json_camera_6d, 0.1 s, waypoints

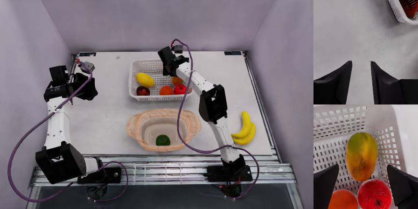R 115 -180 1089, 27 -23 94, 96 10 -25, 83. L -299 -63 904, 33 -27 91, 91 34 -23, 35. Camera 959, -2 -50 -86
{"right": {"position": [0.115, -0.180, 1.089], "rotation": [0.032, -0.969, -0.246, 0.963, 0.096, -0.252], "gripper": 0.083}, "left": {"position": [-0.299, -0.063, 0.904], "rotation": [0.242, -0.902, -0.358, 0.913, 0.337, -0.229], "gripper": 0.035}}

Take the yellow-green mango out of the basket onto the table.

{"right": {"position": [0.121, -0.149, 1.139], "rotation": [0.059, -0.987, -0.153, 0.995, 0.070, -0.072], "gripper": 0.084}, "left": {"position": [-0.299, -0.063, 0.904], "rotation": [0.244, -0.901, -0.358, 0.911, 0.339, -0.233], "gripper": 0.035}}
